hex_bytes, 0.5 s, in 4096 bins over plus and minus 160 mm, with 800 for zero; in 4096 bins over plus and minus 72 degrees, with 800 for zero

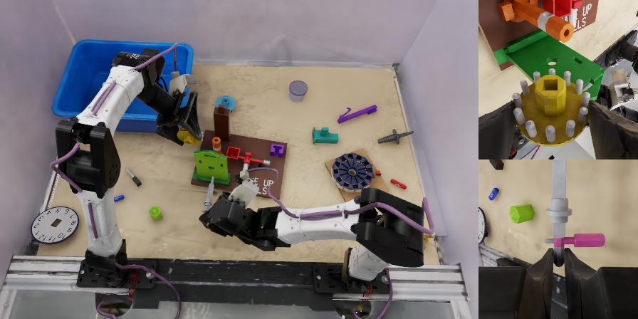R -74 882 298, -50 65 57, 73 67 -13, 10. L -121 791 492, 64 76 -13, 74 -65 -17, 70. Camera 963, 1 88 47, 100 -2 0

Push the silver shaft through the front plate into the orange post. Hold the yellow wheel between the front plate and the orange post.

7FF7F18068078047FAFFF7C97AC86480C8017F2602
